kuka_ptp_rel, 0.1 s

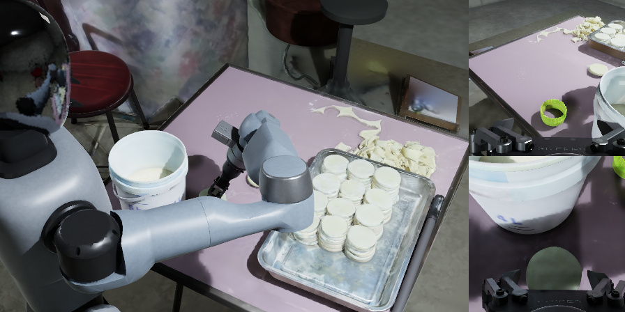R joints -151 -72 101 76 39 -15 -57, 457 82 52, -20 39 -90, 89 46 1, 84. L joints 130 -51 -110 -123 -52 34 51, 302 441 248, 75 -33 -57, -40 -92 0, 103. Camera -224 -858 1243, 46 58 -67, 78 -63 0

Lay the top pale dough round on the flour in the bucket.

R: PTP_REL {A1 -0.14, A2 -0.07, A3 -0.04, A4 -0.11, A5 -0.06, A6 0.07, A7 0.11}
R: GRIP(83.3)
